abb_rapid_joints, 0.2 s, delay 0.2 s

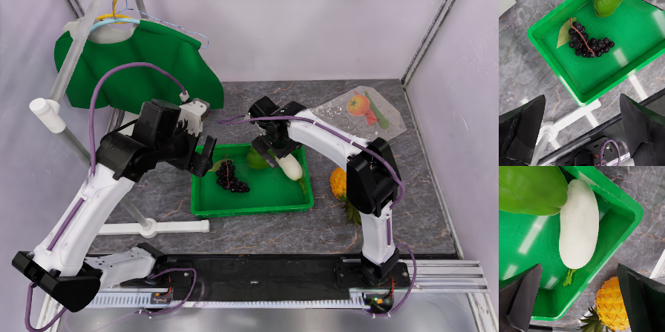R joints 40 115 99 -60 16 -1, 341 -74 112, 35 -5 -93, 59 -76 26, 83. L joints -30 65 79 -61 1 0, 233 168 280, 58 -36 -73, -51 -86 2, 83. Camera -178 10 942, 50 3 -87, 1 -100 -3
T_ROB_R: MoveAbsJ [40.0,115.1,98.9,-60.0,16.3,-0.9], vmax, fine, tool0;
T_ROB_R: g_MoveTo 83.4;
T_ROB_L: MoveAbsJ [-29.9,64.5,79.0,-61.4,1.2,0.3], vmax, fine, tool0;
T_ROB_L: g_MoveTo 83.1;

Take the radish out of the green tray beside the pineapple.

T_ROB_R: MoveAbsJ [38.7,116.8,90.5,-48.4,15.2,-5.6], vmax, fine, tool0;
T_ROB_R: g_MoveTo 84.2;
T_ROB_L: g_MoveTo 83.9;
